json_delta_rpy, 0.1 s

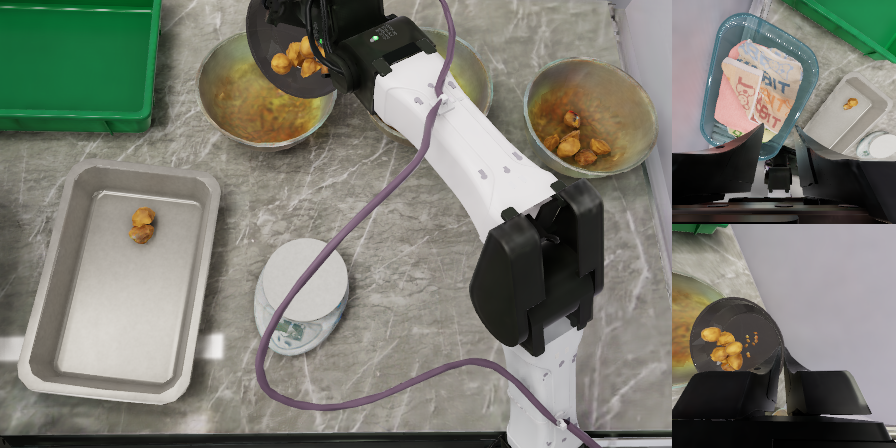R 571 -43 225, 83 33 -45, 54 -31 78, 4. L 244 415 219, 45 20 -87, 41 -91 1, 46. Camera 3 -10 848, 37 -8 -93, -2 -100 8

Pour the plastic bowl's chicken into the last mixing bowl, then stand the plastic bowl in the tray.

{"right": {"position": {"x": -4.8, "y": 8.3, "z": -8.9}, "rotation": {"roll": -1.9, "pitch": -2.3, "yaw": 2.1}, "grip": 0.00}}
